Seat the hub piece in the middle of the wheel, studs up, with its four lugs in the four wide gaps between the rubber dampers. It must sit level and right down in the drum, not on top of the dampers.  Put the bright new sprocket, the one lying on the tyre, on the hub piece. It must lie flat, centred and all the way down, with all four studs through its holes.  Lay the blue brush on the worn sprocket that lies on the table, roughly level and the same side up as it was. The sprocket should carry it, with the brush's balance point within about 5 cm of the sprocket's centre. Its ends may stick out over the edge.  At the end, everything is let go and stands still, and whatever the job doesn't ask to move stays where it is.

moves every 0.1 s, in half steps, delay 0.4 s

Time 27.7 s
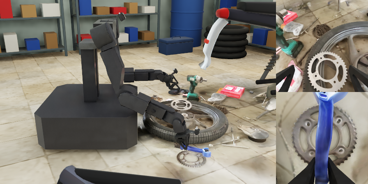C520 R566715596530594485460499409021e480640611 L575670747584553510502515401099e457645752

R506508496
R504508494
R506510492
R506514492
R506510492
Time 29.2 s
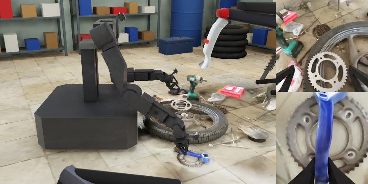C520 R566722598528595488459501409021e485638611 L575670747584553510502515401099e457645752

R500500494
hold
hold
hold
R500502500500500500534
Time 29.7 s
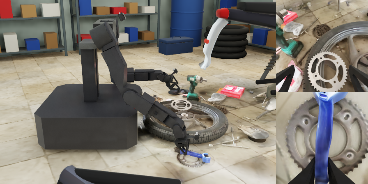C520 R566722597528595487459500409021e485638610 L575670747584553510502515401099e457645752

R500502500500500500534
R500502500500500500529
R500504500500500500509
hold
hold
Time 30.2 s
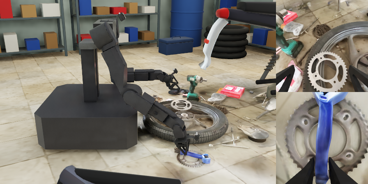C520 R566722597528595487459500409046e485638610 L575670747584553510502515401099e457645752

hold
R500476500
R500450500
R512428498496500492500
R508430506496500494500
R502428512496498494500
R498428516498496494500
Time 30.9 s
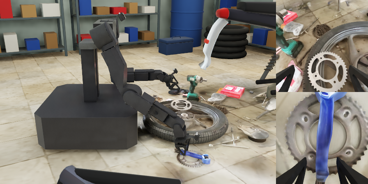C520 R565718596526596489458501409054e483639610 L575670747584553510502515401099e457645752

R490426524498496494500
R484424528496496494500
R482422534498496494500
R478422538500496494500
R490452530498496494500
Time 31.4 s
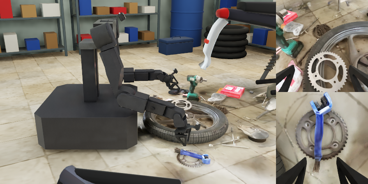C520 R563700594526596488456500410054e475642610 L575670747584553510502515401099e457645752

R500482524498496494500
R500504524
R498508524
R498508524
R498508526
